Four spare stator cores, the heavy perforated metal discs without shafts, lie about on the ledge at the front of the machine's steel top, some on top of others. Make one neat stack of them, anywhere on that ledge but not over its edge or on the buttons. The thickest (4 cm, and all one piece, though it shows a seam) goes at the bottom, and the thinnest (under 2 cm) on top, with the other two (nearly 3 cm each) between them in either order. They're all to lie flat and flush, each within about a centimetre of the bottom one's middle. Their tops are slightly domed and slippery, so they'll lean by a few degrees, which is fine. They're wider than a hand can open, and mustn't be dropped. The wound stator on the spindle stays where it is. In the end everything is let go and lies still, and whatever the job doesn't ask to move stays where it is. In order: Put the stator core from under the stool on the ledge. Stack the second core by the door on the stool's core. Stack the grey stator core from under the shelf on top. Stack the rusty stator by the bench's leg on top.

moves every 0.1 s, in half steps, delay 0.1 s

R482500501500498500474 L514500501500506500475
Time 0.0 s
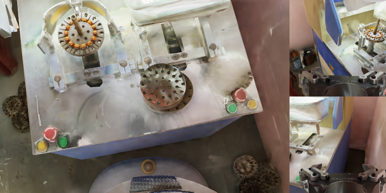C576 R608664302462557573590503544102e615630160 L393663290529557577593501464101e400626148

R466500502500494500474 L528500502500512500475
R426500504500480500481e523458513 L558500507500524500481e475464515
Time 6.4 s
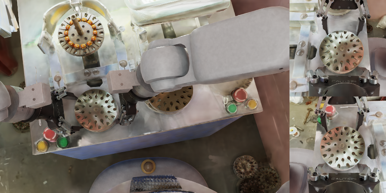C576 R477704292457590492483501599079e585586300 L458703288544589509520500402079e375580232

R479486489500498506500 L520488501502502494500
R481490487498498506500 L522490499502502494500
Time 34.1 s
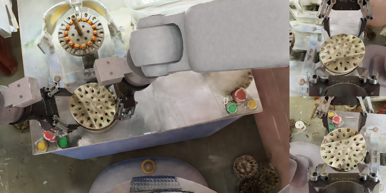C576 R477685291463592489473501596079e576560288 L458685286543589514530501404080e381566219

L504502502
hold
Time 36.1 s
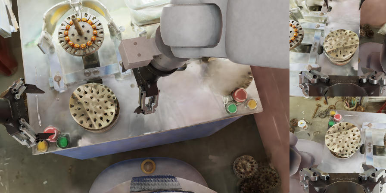C576 R489672294463592489472500596101e587552276 L447673282543589514529501404101e389558201

hold
hold
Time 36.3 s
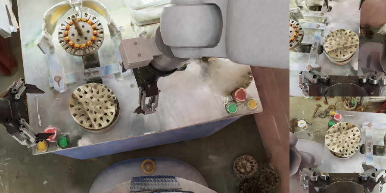C576 R489672294463592489472500596101e587552276 L447673282543589514529501404101e389558201

hold
hold
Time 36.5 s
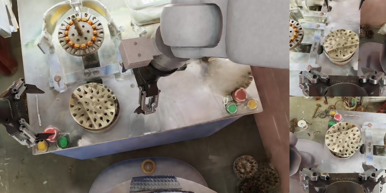C576 R489672294463592489472500596101e587552276 L447673282543589514529501404101e389558201

hold
hold
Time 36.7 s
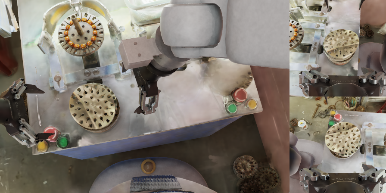C576 R489672294463592489472500596101e587552276 L447673282543589514529501404101e389558201

done
